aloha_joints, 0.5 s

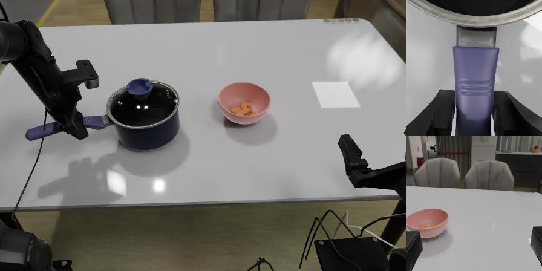R joints 7 -1 2 0 1 3, 176 -257 186, 99 16 -6, 16 -99 4, 93. L joints 5 102 -65 -8 59 70, 314 294 83, 9 -13 -99, -89 -45 -2, 29. Camera -148 16 548, 68 2 -73, 0 -100 -2
[0.087, 1.788, -1.140, -0.140, 1.023, 1.223, 0.31, 0.119, -0.025, 0.030, 0.000, 0.019, 0.053, 1.00]

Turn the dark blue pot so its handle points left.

[0.117, 1.896, -1.285, -0.190, 1.109, 1.430, 0.16, 0.119, -0.025, 0.030, 0.000, 0.019, 0.053, 1.00]
